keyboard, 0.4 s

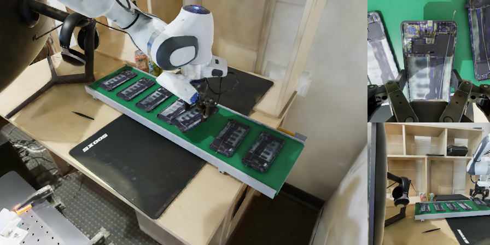R 33 546 645, 1 100 4, 66 2 -75, 76. Camera 646, -1 67 74, 100 1 0

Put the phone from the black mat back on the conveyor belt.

> d8 f15 w4 q3 x40
